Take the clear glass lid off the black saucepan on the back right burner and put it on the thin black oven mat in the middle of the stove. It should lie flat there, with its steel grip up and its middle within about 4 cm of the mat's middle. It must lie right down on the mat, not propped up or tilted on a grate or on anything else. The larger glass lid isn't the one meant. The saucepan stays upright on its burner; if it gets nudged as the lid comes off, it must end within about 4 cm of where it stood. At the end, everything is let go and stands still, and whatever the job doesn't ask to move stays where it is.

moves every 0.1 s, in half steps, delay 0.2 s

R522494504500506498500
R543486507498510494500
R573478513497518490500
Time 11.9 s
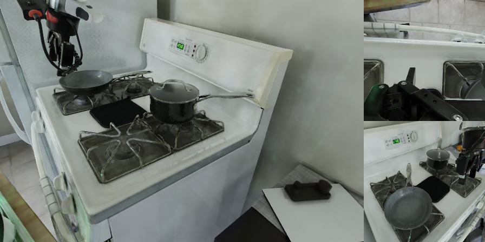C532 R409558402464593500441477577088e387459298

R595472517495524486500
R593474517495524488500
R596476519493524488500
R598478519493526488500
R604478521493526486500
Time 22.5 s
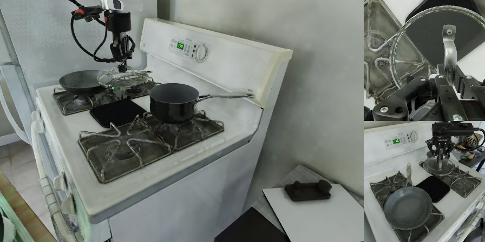C532 R453562420501600498501502600017e401458320

R476572522504504504490
R486566523504504504490
R492556525504504502490
R494552525
R494548523
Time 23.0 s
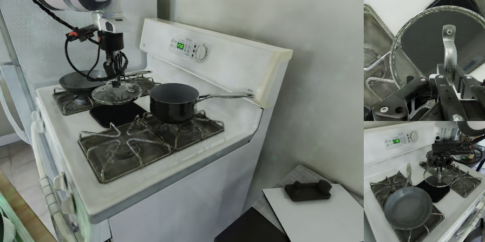C532 R447576420501600498501502600017e402459323

R494542523
R494534523
R496530522
R495526520
R497526520
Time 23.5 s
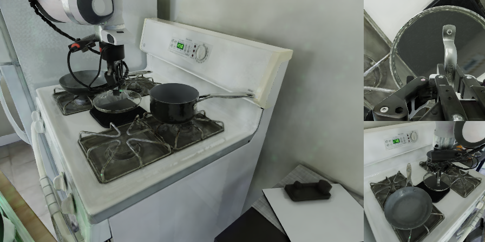C532 R447583420500600499502501600017e404459326

R497526520
R497524520
R497518520
R497512520
R497508520
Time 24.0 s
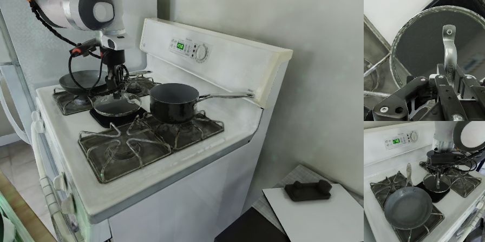C532 R447586421500600499502501600017e405460327

R497506518
R497506516
R497506514
R501502510
R503500508
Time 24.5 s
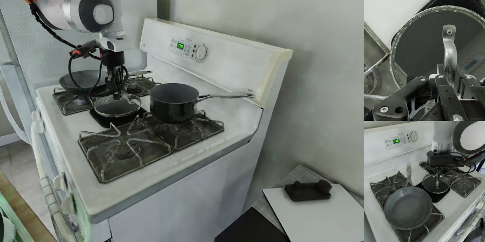C532 R446587422500600500503500600017e406460328

R504498506
R502496504
hold
hold
R500500496
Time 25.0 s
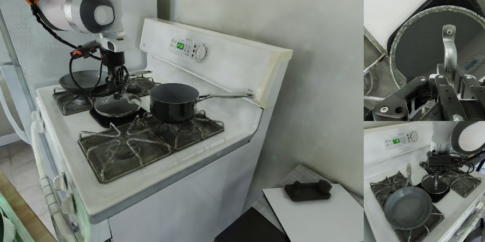C532 R446587423500600500503500600017e406461329

R500500496
R500500496
R498506496
R496512496
R496516498
R494518498
R492520503
R492520505
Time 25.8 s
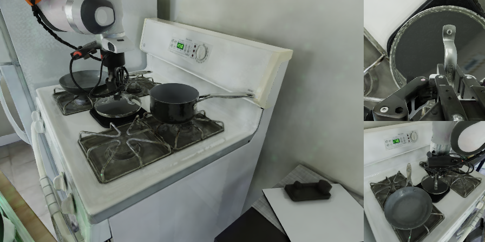C532 R446589423500600499503501600017e407461330

R494520506
R494522504
R496520504
R496522504
R496522502
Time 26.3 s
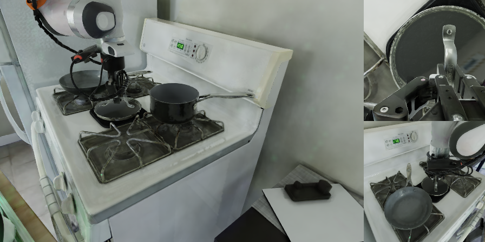C532 R446592423500600499503501600017e408461332

R496522502
R496522500
R496522500
R496522498
R496520498
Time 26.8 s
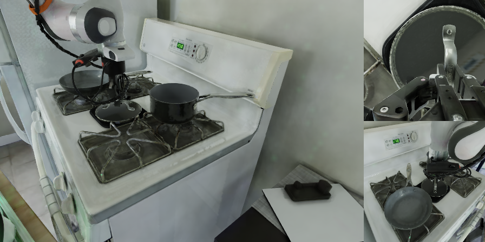C532 R446595424500600499503501600017e409462333

R494520496
R494520496
R494520496
R494520496
R494520496
R500500500
hold
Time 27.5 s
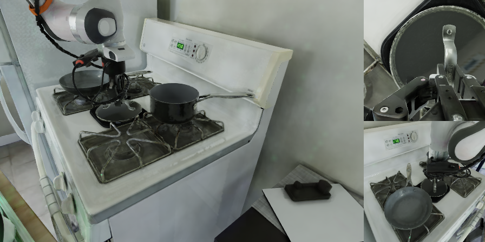C532 R446595424500600499503501600017e409462334

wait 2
R500500500500500500523
R500500500500500500523
R500500500500500500523
R500500500500500500515
R500500500500500500506
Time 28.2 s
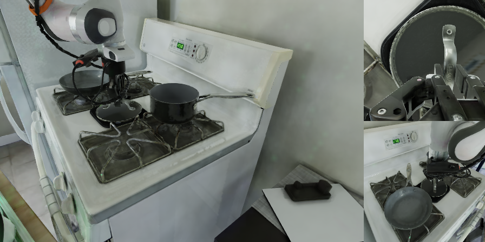C532 R446595424500600500503500600028e409462334

hold
hold
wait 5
R500486500500500500518
R500474500500500500518
R500438500500500500533
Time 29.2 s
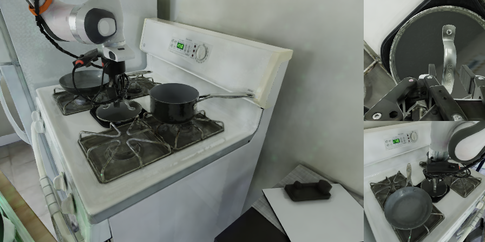C532 R446595424500600500503500600041e409462333

R498406496498500500524
R495384490498500502528
R491376489498500502519
R487398485498500504510
R487424483
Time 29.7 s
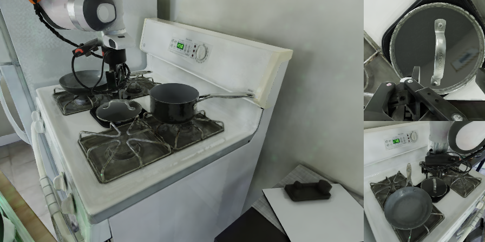C532 R448584426502600500503499600082e407461330

R487458485496496506500
R487480487496496506500
R487494489496496506500
R489496489496496506500
R489496489496496506500
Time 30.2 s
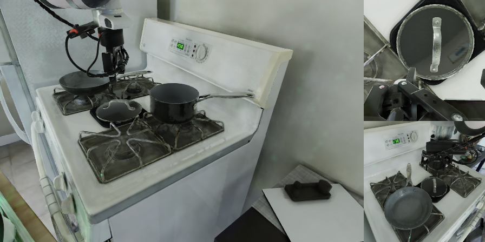C532 R447573426503600501504499600088e402459324

R489496489496496506500
R491496491498498506500
R494494494
R498494496
R500496498
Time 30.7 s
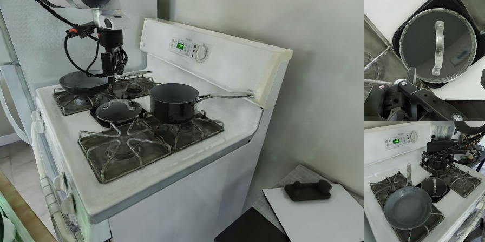C532 R446573425500600500503500600088e402459324

hold
hold
hold
hold
hold
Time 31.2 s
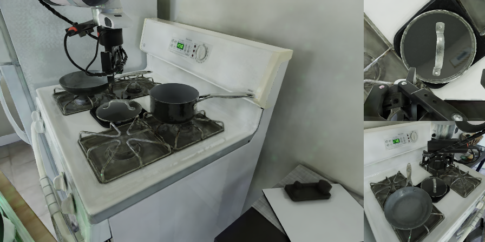C532 R446572424500600500503500600088e402459324

hold
hold
hold
hold
hold
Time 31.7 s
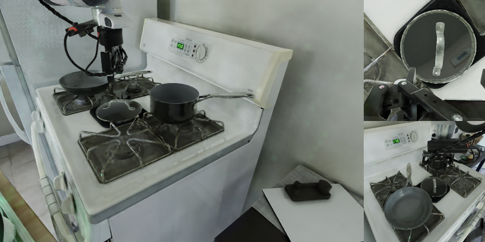C532 R446572424500600500503500600088e402459324

hold
hold
hold
hold
hold
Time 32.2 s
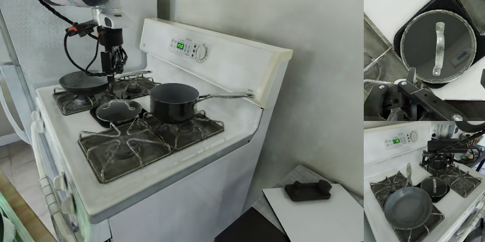C532 R446572424500600500503500600088e402459324

done
